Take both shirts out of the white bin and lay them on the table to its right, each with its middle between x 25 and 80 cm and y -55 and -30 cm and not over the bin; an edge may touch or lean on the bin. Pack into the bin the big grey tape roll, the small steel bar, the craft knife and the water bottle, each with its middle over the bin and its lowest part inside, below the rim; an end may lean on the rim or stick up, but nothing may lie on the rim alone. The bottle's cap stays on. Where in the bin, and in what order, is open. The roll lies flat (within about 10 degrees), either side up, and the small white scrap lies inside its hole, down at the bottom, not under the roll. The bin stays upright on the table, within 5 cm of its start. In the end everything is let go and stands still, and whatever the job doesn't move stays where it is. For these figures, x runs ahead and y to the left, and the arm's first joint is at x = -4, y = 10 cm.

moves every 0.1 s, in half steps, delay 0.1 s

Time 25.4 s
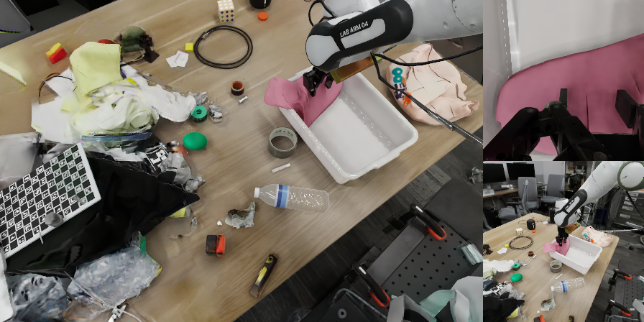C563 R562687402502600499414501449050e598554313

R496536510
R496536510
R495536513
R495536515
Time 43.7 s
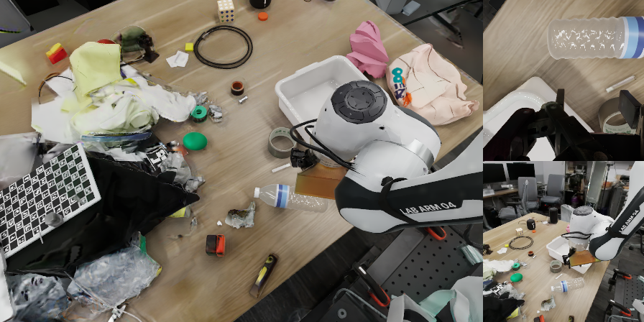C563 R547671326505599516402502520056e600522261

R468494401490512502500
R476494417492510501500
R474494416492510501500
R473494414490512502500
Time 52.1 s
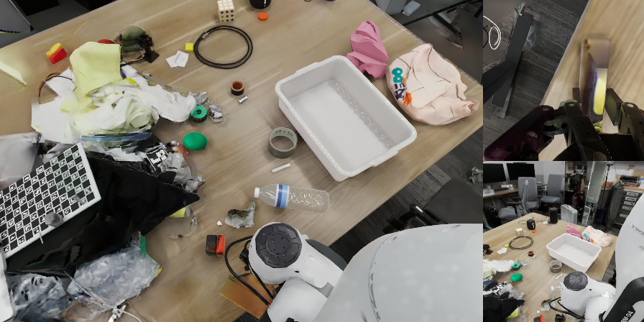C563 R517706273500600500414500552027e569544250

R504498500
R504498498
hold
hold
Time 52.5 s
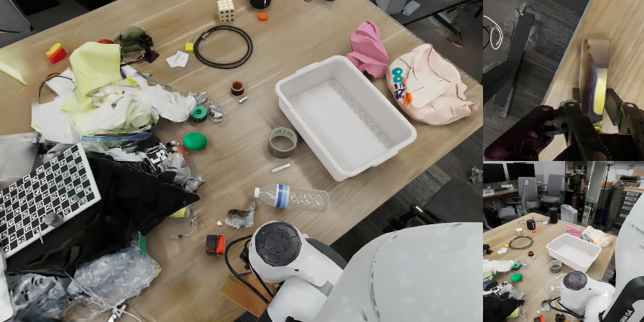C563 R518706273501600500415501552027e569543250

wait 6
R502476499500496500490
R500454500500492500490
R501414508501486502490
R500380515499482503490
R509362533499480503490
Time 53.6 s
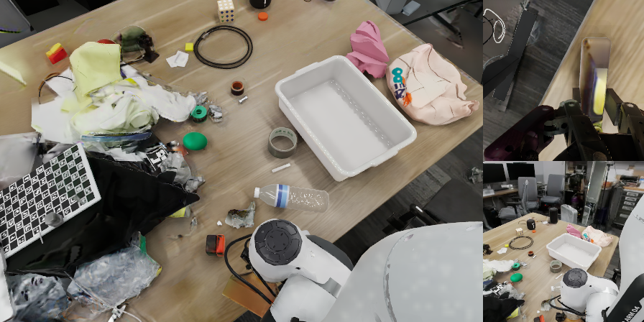C563 R519701274502600501412502547027e573540249

R520356548497480503490
R530378561498480505490
R533404569498482505490
R534426571498482505490
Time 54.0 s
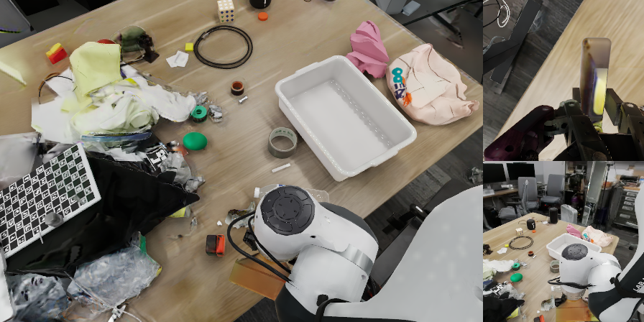C563 R522683282502600501407502537027e586529251

R520452548498488505490
R517464556500488504490
R517470567500486504490
R521470582500484504490
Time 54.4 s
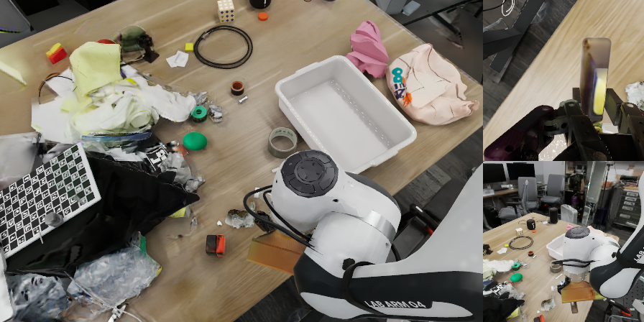C563 R528677290502600500405502530027e594524255

R513474568500490504490
R513476573500490504490
R514478576500488504490
R519480587500484504490
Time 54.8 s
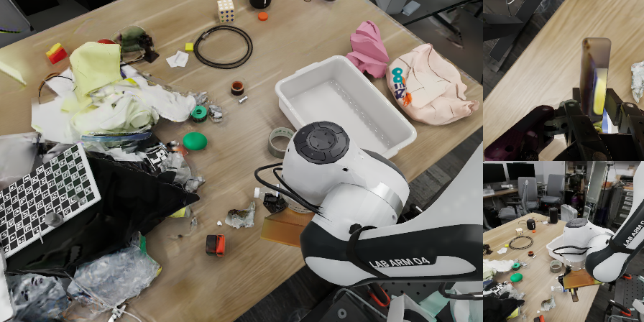C563 R532675300502600500403502524027e596523259

R510482572502488504490
R511484578502488504490
R509484583502486504490
R511486595502484504490
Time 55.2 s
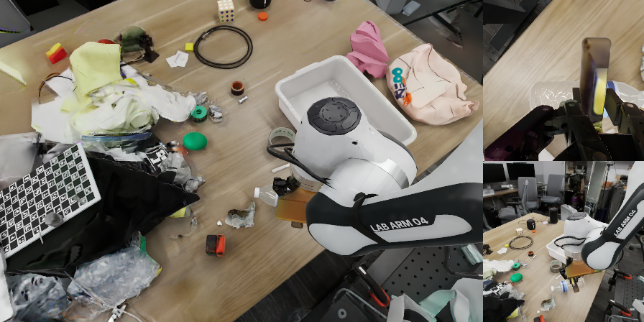C563 R538674309502600499402502517027e598523262

R503486581502490504490
R506488586502490504490
R505490591503488503490
R510494602503484503490
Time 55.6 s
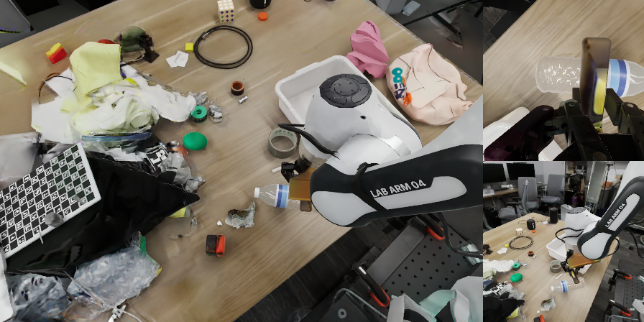C563 R542673319502600499401502511027e599523266

R503496585503488503490
R505498591503488503490
R508502596503488501490
R510502606503486501490
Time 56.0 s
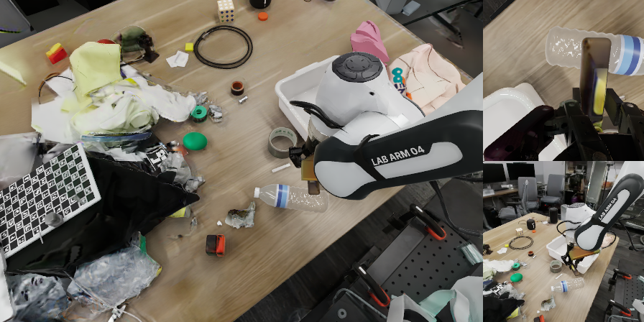C563 R547672329501600499400501503027e599523269

R502504588503490501490
R502504592503490503490
R502506594503488503490
R507506605502486504490
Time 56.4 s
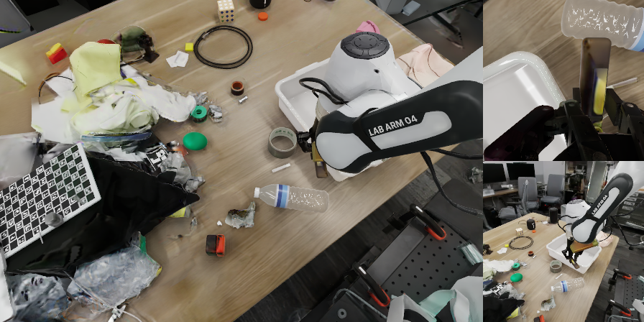C563 R552672340501600500400501496027e598524273

R499506587501490502490
R502506592501490502490
R501506597502488504490
R505506606502486504490
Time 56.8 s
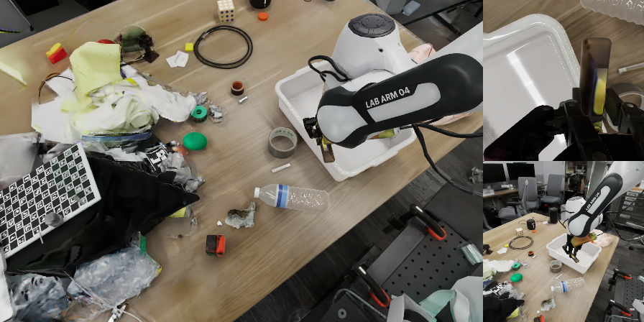C563 R556671350502600499401501490027e598526277

R500508589503490503490
R502508592503490503490
R503510596502488504490
R505510606502486504490
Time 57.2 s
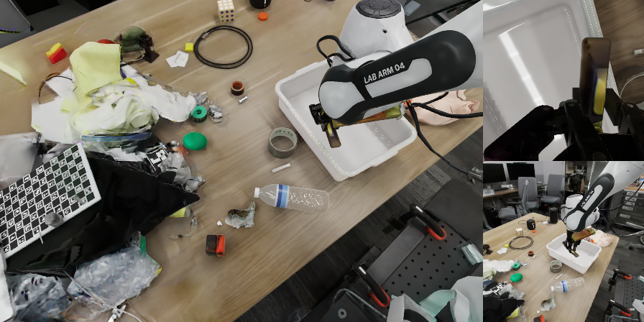C563 R561671360501600500401501483027e597528281

R501510591502490504490
R502516594501490502490
R504520598501488502490
R506522608502486504490
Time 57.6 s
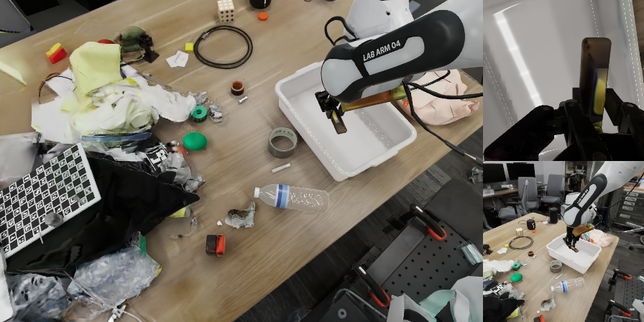C563 R565671370502600499403502477027e596531286

R501522591502490504490
R502530592502490504490
R503536596502488504490
R505542606502486504490
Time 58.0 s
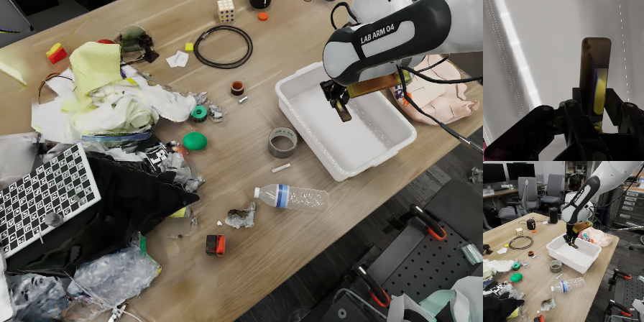C563 R570673381502600499405502470027e595535292

R500538589502490504490
R499550587502490506490
R497562586502488506490
R497568586502486506490
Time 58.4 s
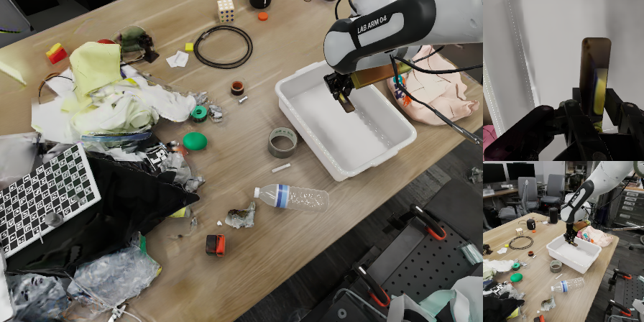C563 R574677390502600499407502464027e595541299

R497584581502486506490
R493594572502486506490
R487594564502488506490
R482576555505492507490
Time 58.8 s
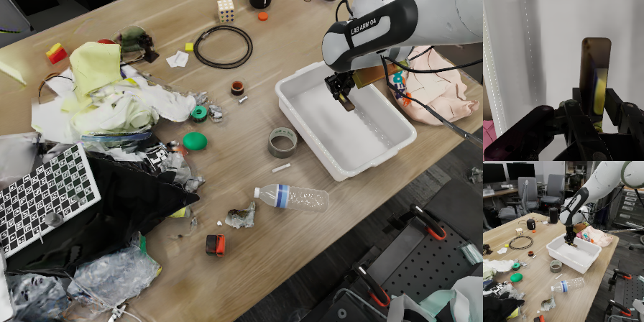C563 R577686396503600498410502457027e594548306

R479566550507492506490
R476558542508494508490
R477552538508494508490
R479548537508496508490
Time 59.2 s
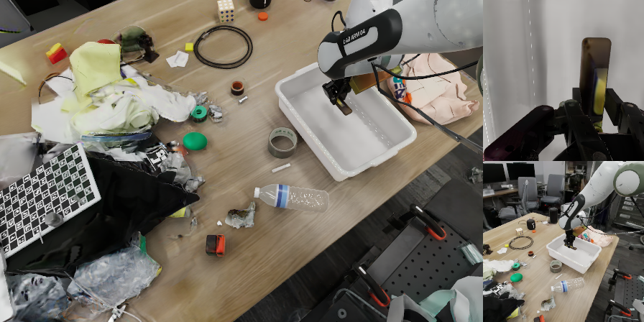C563 R577694399503600497412502453027e593555311

R480544536508496508490
R480536534508498508490
R480534534506500508490
R479534533506502508490
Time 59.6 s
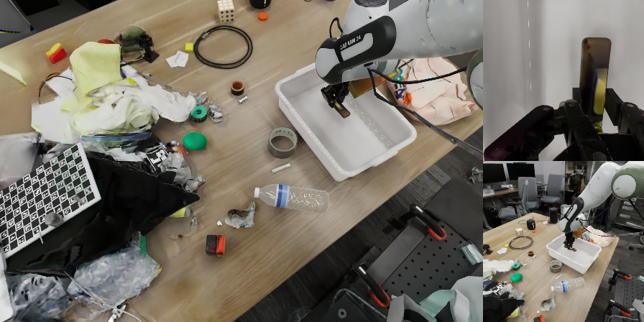C563 R577698399504600497413502450027e592557312

R481536532508502508490
R481538532508502508490
R481534532508502508490
R481528532506502508490
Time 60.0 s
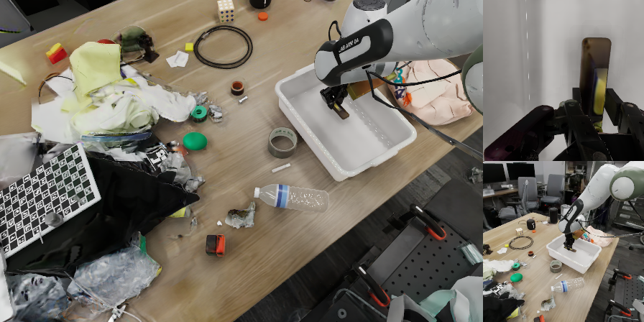C563 R577700399503600498413502450027e592559313

R481522532506502508490
R481520532508502508490
R482518529508502508490
R482518529506502508490
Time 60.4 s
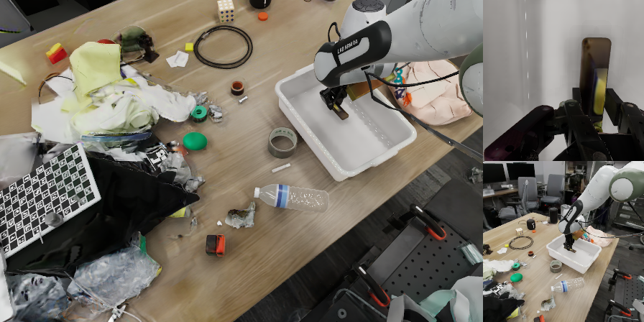C563 R577701400503600498413502450027e592560314

R486518523505502507490
R492514518503502503515
R496508510503500501515
R495502504500500500515
